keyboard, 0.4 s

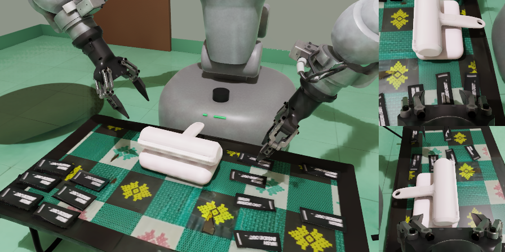R -120 323 578, 53 82 -22, -38 0 -93, 88. L 160 385 497, -39 91 16, 39 0 92, 64. Camera 490, 0 55 84, 100 0 0

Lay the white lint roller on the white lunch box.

esc
